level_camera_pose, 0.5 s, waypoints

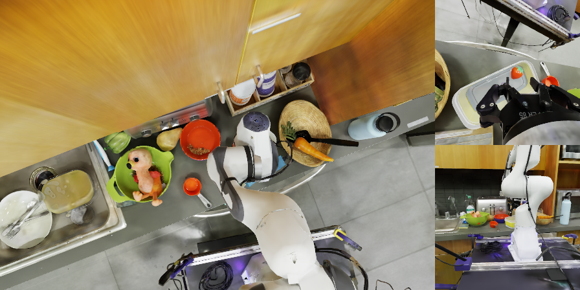R 74 1359 -25, -8 93 -37, -86 -25 -45, 61. Camera 1446, 0 100 4, 100 0 0
R519840244492593463414475455061

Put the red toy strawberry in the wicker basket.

R517855238494593464413478457060
